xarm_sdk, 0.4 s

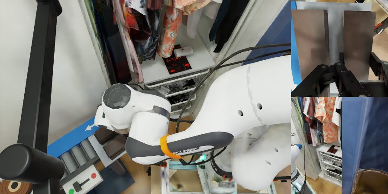R 396 -66 215, 1 0 -100, -62 78 0, 45. Camera 322 146 968, 1 -45 -89, -100 -2 0
arm.set_servo_cartesian([395.9, -65.6, 215.3, -179.8, 0.4, -141.7])
arm.set_gripper_position(432)

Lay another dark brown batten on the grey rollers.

arm.set_servo_cartesian([394.9, -65.4, 252.3, -180.0, 0.3, -141.7])
arm.set_gripper_position(49)
